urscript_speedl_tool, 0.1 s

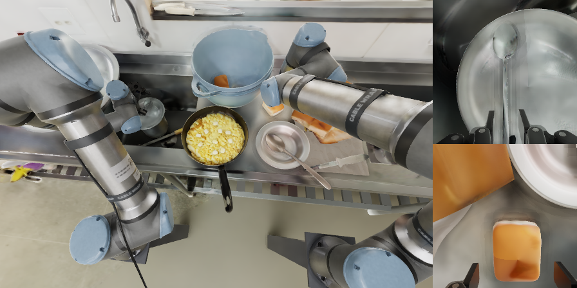R 222 681 504, -5 100 7, -84 0 -54, 80. L -465 831 558, -21 93 30, 89 31 -33, 28. Camera 763, -5 91 40, 100 6 0

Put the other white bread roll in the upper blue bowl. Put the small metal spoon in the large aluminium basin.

speedl(in_tool([-0.009, 0.011, 0.059, 0.00, 0.00, 0.00]), a=5) # right
rq_move(23) # right
speedl(in_tool([0.000, 0.002, 0.053, 0.00, 0.00, 0.00]), a=5) # left
rq_move(174) # left
